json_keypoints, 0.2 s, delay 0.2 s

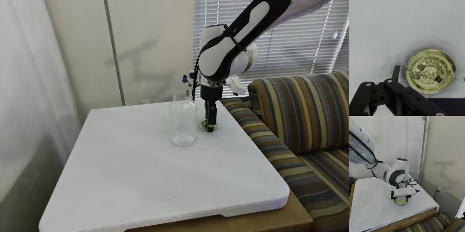R 727 -60 9, 1 0 -100, -70 71 -1, 88. Camera 305 473 422, 66 -57 -48, -67 -74 -4
{"arm": {"points": [726.1, -60.1, 128.6, 765.1, -98.4, 8.9, 689.6, -21.5, 8.2]}}

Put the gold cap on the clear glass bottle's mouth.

{"arm": {"points": [726.8, -59.6, 128.8, 752.0, -84.0, 9.1, 704.1, -35.4, 8.6]}}
